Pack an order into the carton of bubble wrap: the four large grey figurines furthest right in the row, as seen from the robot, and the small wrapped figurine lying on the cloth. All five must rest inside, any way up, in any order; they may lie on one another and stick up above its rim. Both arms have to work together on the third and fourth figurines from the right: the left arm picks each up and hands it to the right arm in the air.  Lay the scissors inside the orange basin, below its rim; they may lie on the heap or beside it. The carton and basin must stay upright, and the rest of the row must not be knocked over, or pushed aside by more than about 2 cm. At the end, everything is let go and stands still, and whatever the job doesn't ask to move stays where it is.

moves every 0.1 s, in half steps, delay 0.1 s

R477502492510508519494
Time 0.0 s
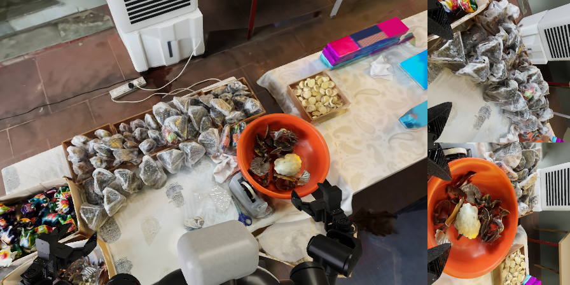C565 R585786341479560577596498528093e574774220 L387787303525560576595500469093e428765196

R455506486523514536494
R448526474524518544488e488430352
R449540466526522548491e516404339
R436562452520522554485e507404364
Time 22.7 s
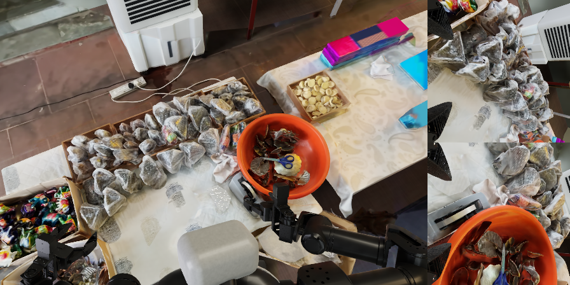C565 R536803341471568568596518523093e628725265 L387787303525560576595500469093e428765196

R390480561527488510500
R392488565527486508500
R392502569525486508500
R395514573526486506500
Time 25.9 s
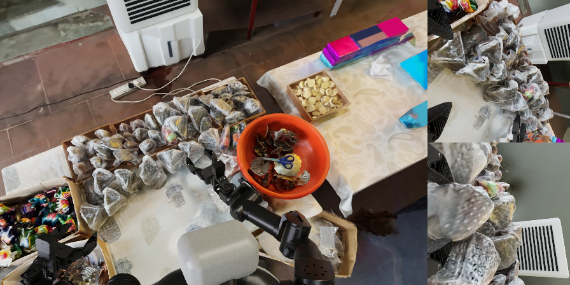C565 R478825391446526580584513552076e566766286 L387787303525560576595500469093e428765196

R502500500500500500460
R512486501
R522472500
R526462502
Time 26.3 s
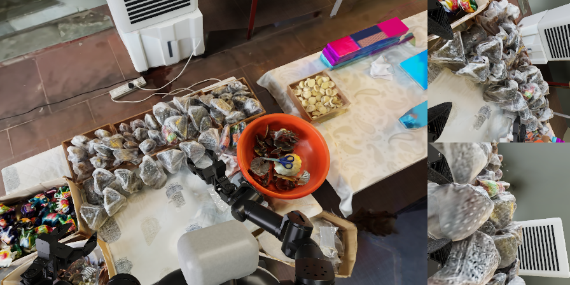C565 R480825391447527580585513552076e569766286 L387787303525560576595500469093e428765196

R522454502
R522452504
R522452504
R512466505
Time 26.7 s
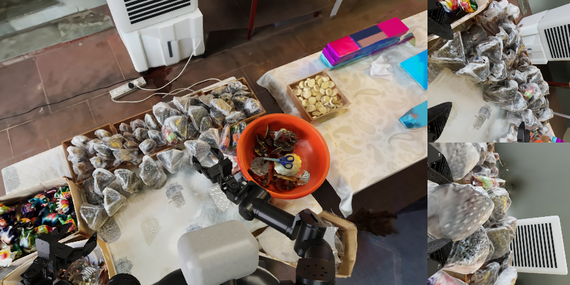C565 R485819390447527580585513552076e578764286 L387787303525560576595500469093e428765196

R501480506
R496488504
R496488504
R496488504
R498488504
R498490504
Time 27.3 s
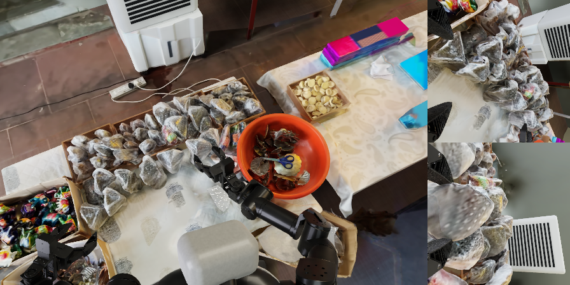C565 R486816390446526580584513552076e580763286 L387787303525560576595500469093e428765196

R500494504
R500496502
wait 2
R503464488496506504490
R508432477490512505490
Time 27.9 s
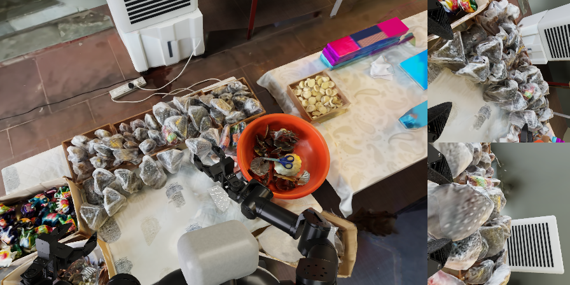C565 R487814390449527581586514549076e583762285 L387787303525560576595500469093e428765196

R510398457485516511490
R515382445481518514490
R524382434477520516490
R536392427475524516490e541500461
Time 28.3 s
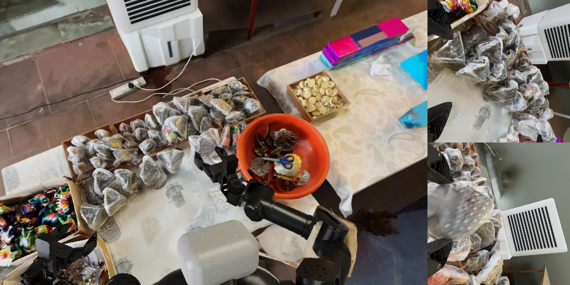C565 R492792380459536584590528532076e594759283 L387787303525560576595500469093e428765196

R549408416474526518490e536510451
R560420411472528522490
R572446406470528520490
R576458404470530520490
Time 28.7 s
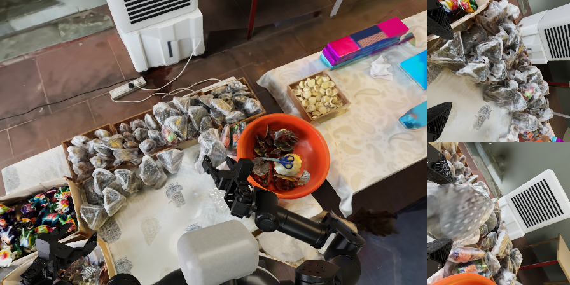C565 R505775363471548583589545505076e602758274 L387787303525560576595500469093e428765196

R583486401466530519490
R585498399466530519490e537502423
R589520401466532517490e538498411
R588532403466532519490
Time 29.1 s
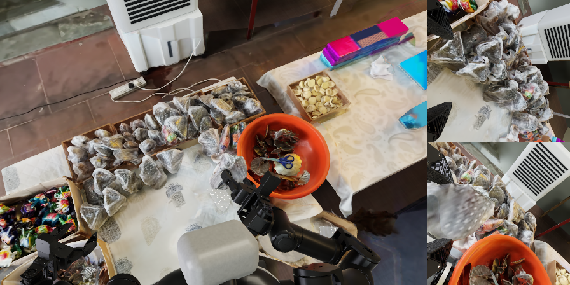C565 R523773344482564575579555472076e611756261 L387787303525560576595500469093e428765196

R588550405464530517490
R586558409466530517490
R584572413467528515490e553436416
R579580414467528515490e554420428
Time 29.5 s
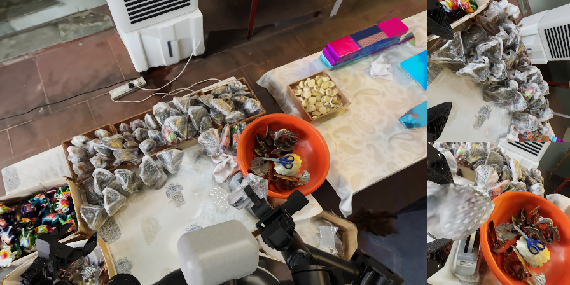C565 R541784326488578561561555442076e621746246 L387787303525560576595500469093e428765196

R579590420469528515490
R573596422471524514490
R568606427471522510490e533418485
R560610433471520510490e519440488
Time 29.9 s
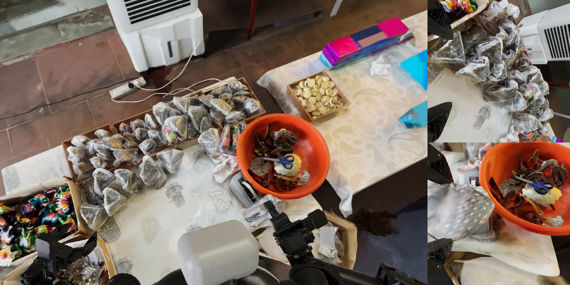C565 R556803312488588546540547421076e630730238 L387787303525560576595500469093e428765196

R559616443479518508490
R554618452486512505490
R546628454488506501490
R539630463494504499490e475550442
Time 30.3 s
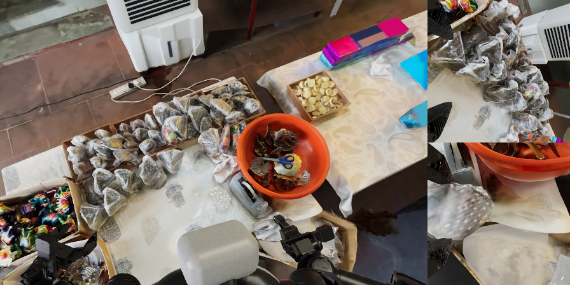C565 R565823304487592538530540414076e631726234 L387787303525560576595500469093e428765196

R527634470e463568443
R522634476
R513612485
R507590489
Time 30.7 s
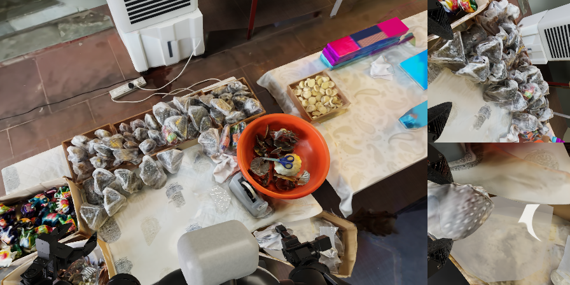C565 R571849300488592537529539412076e625737226 L387787303525560576595500469093e428765196

R501548494
R499516494
R499506492
R497506492
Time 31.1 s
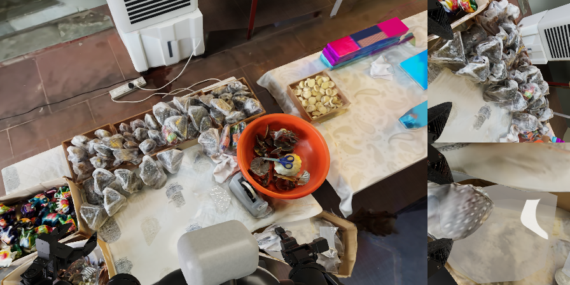C565 R571857300488592537529539413076e621743225 L387787303525560576595500469093e428765196

R497506492
R497506490
R497504490
R499504492
R499504492
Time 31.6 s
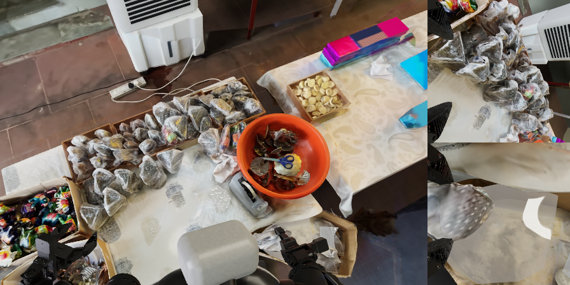C565 R571857300488592537529539413076e621743225 L387787303525560576595500469093e428765196

R501502494
R501502494
R500502496
hold
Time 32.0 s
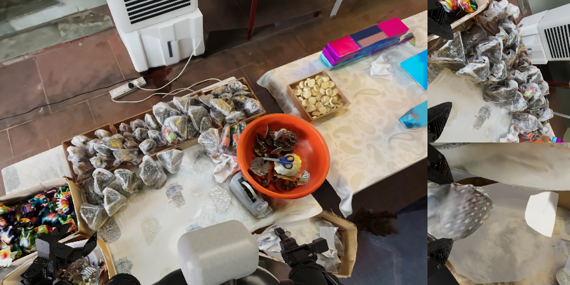C565 R571858299488592537529539413076e621743225 L387787303525560576595500469093e428765196

hold
R500500500500500500518
R500498500500500500518
R500498500500500500515
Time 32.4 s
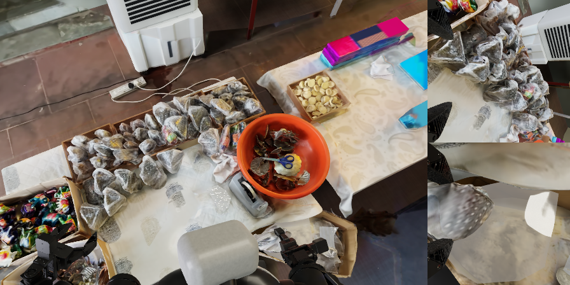C565 R571858298488592537529539412081e621743225 L387787303525560576595500469093e428765196

R500496504500500500507
R499496506
R499496506
R501498506
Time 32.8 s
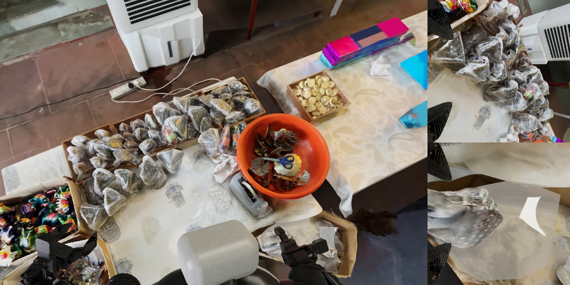C565 R571858298488593536529538412093e621743225 L387787303525560576595500469093e428765196

R502498504
R502498504
hold
hold
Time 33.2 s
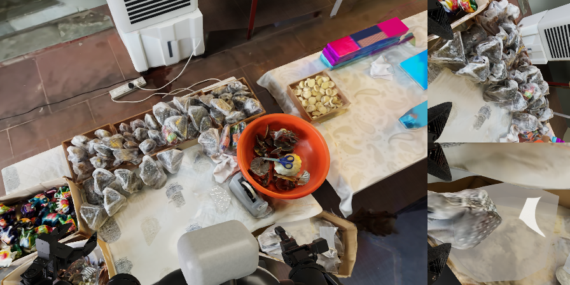C565 R571858299488592536529538412093e622741225 L387787303525560576595500469093e428765196

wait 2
R494466501504496498500
R490432505506490495500
R473406516507484493500
R459394529509482491500
R444398549513480489500e501506512
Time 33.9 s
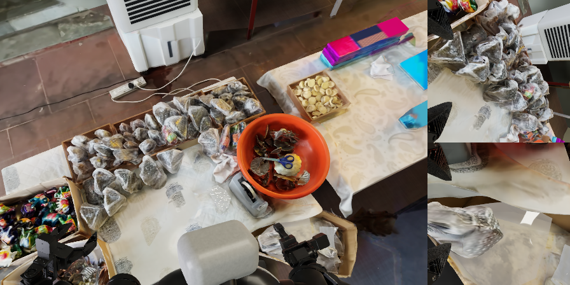C565 R567840303490591540540541418093e625738228 L387787303525560576595500469093e428765196

R435410559513478489500e485534511
R428420572515478489500
R425424582515478489500
R420432588517476489500
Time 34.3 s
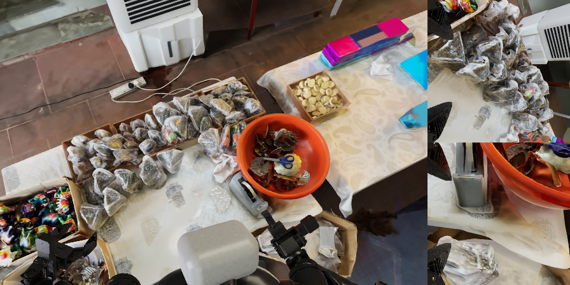C565 R556825314492589546555542428093e622743232 L387787303525560576595500469093e428765196

R422434596519476488500
R422446596517476485500
R421448600517474485500
R421454600517474485500
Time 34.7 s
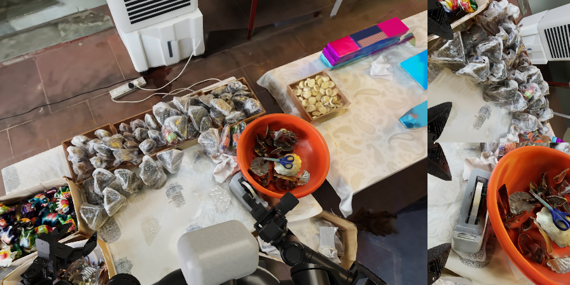C565 R540813332491584554572543445093e613757244 L387787303525560576595500469093e428765196

R423458604519476486500e433546583
R421466604517476485500e431536584
R423470604515476485500
R425476606515476485500
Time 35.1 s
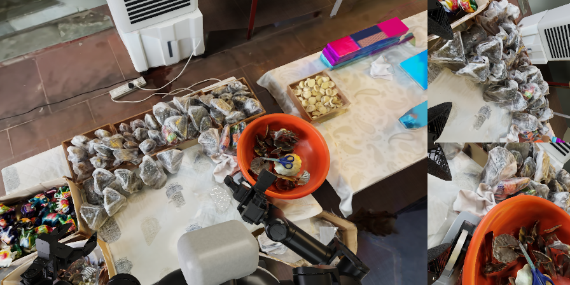C565 R522805355489578562587538467093e599765263 L387787303525560576595500469092e428765196

R425482608515476487500
R429494608515478487500
R432502611513480487500e426494574
R437522607511482487500e422492566
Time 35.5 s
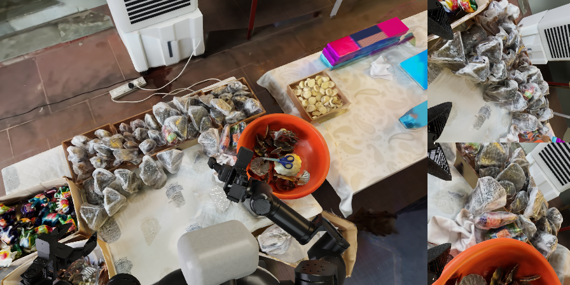C565 R507804377485572568594532487093e586764281 L387787303525560576595500469092e428765196

R443530610511484489500
R461538587507486491500
R472538568505490492500
R489526535502496494500
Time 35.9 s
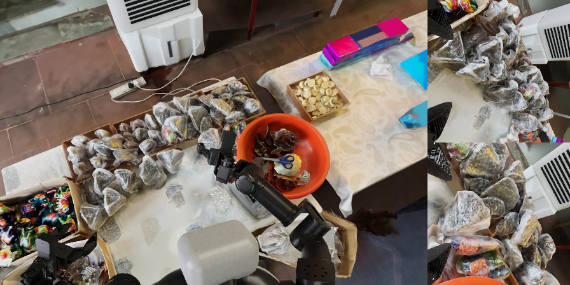C565 R498810394482569571596528498093e575761291 L387787303525560576595500469092e428765196

R495510508
hold
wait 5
R495516516
R489532531500498500500
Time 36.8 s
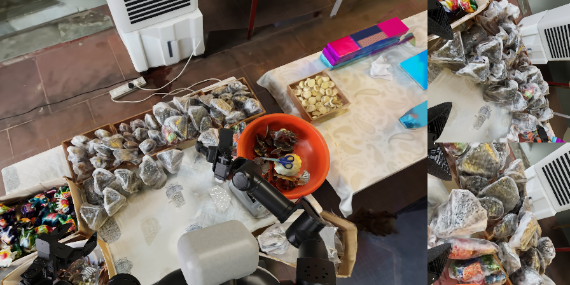C565 R496813398482568571597526499093e571759294 L387787303525560576595500469092e428765196

R491534531
R496528528500498500500
R496520520
R499516516
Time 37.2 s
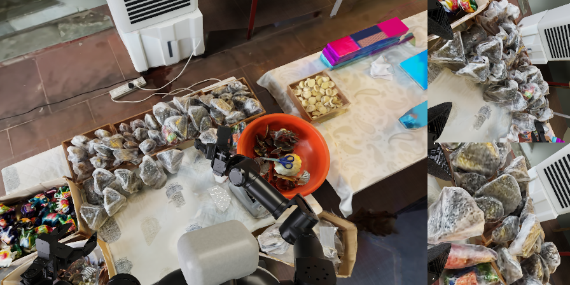C565 R495819403481568570597526501093e566758296 L387787303525560576595500469092e428765196

R497514516
R497514516
R499514514
R497512514e489484515
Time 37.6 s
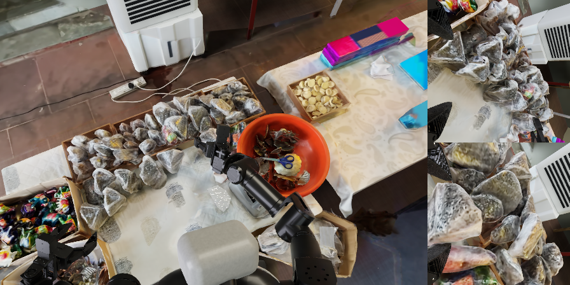C565 R494821406481568571597526501093e563757298 L387787303525560576595500469092e428765196

R497508510500500500460e497486514
R500502504500500498460
R502502500500500500460
R502506496500500500460
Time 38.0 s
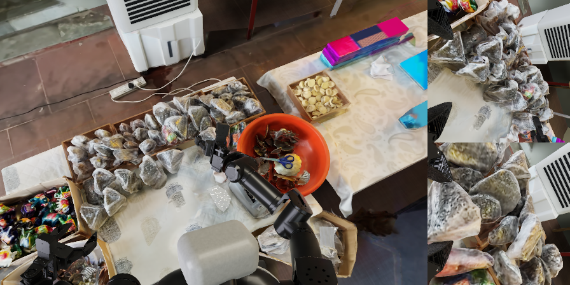C565 R494822408481568571597526501081e562755300 L387787303525560576595500469092e428765196

R502506496500500500460
R502506496498500500460
R502490494
R505476490
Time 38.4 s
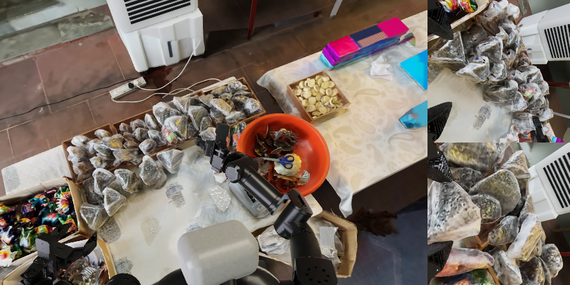C565 R494822407481568571597526501081e562755299 L387787303525560576595500469092e428765196

R506462497
R502452500
R500452500
R500454500
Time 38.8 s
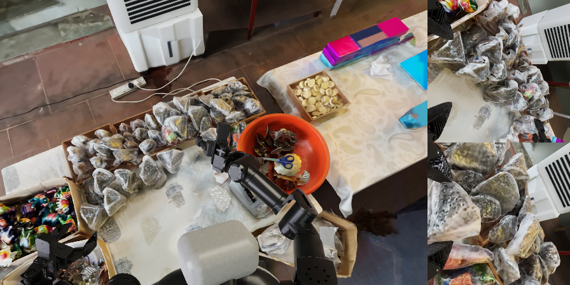C565 R495817405481569570597525501081e566755299 L387787303525560576595500469092e428765196

R502468502
R499480506e509492507
R499490506
R499488508
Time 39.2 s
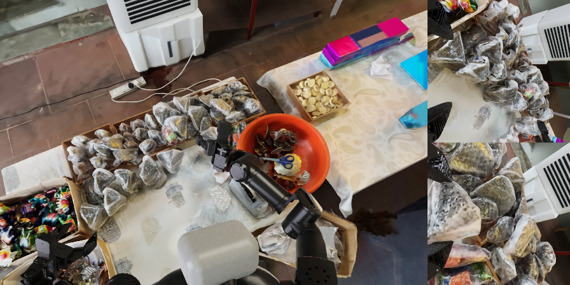C565 R495814404481569569597526501081e568754299 L387787303525560576595500469092e428765196

R499486508
R499486508
R499488508
R499492506
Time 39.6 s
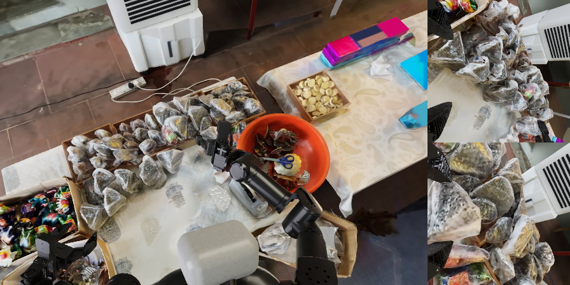C565 R495813405481569570597526501081e568754300 L387787303525560576595500469092e428765196

R500496502
hold
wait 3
R507468487498502498490
R512436473494504498490
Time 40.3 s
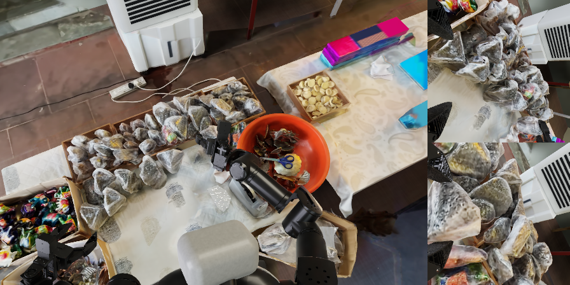C565 R496812404482569570597525500081e569753300 L387787303525560576595500469092e428765196

R518406457490506499490
R526392448488506497490 Le487484483
R543394441488506497490 Le484480479
R558406435488508497490 L498504496
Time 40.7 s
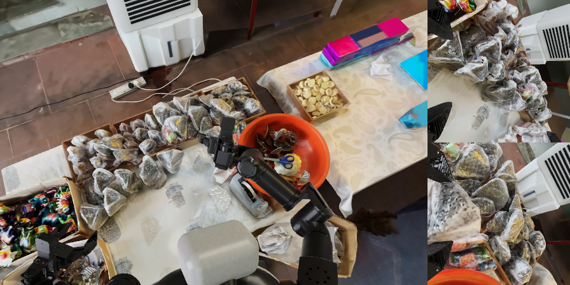C565 R501794394487575564597522493081e576751300 L387787304525559576595500469092e427764195

R574432426486510495490e548502480
R581452419484508495490e554500474
R589470417482510496490 Le486480481
R595478420482512494490 Le484478479
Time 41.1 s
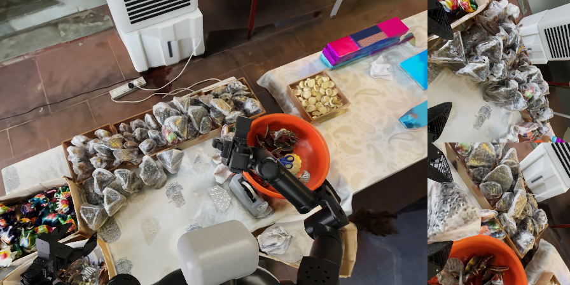C565 R519780377495584555597518482081e591746296 L387786304525559577595500469092e426763193

R601492418481508490490e622388486 L498502496
R603500418481508488490
R605512421481510488490
R603520420481510490490 Le485480483
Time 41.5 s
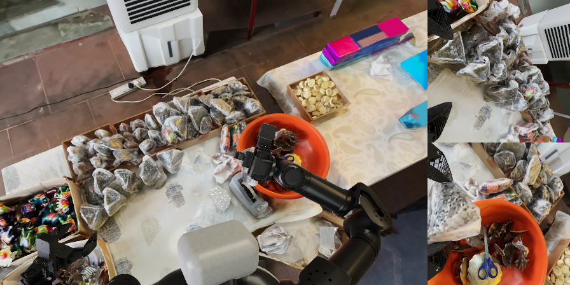C565 R538779362503590544596510473080e611731292 L387787303525560576595500469092e425761191

R605528423479512492490 Le484478481
R605534423477512492490 L498502496
R605538425477512492490e552452436
R603542426479514492490e544452435
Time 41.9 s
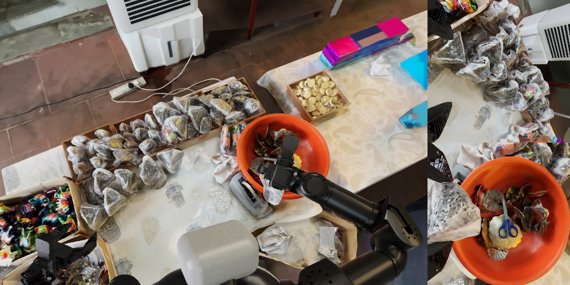C565 R559784346511595529593500464080e623722279 L387787303525560576595500469092e422759190

R603548426479514490490 L522494526498508504500
R601554424477512492490 L540490552495516508500e435482515
R599560424475512492490 L568496580493530513500e404480542
R602562428475514492490 L579508589487536517500
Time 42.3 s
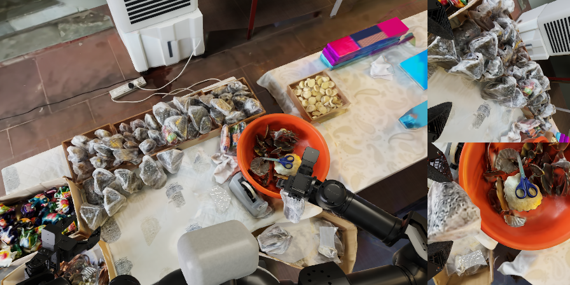C565 R580793332518597514590490457080e630714267 L391786310528563573593503462092e414757193

R598568428475514492490 L586512598487542517500
R601570426477516492490 L586516598486546519500
R596576428477514492490 L582524593484548521500
R598578430477512492490 L580524593484548523500
